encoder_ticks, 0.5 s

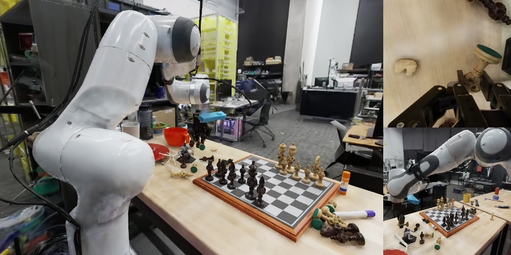R joints 19 29 11 -97 -7 127 -51, 591 324 49, 0 -1 -100, -99 11 0, 26. Camera -99 -388 398, 64 72 -25, 75 -66 0
2265,2379,2177,945,1972,3489,1471,26

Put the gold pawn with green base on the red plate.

2264,2379,2177,940,1977,3493,1472,0
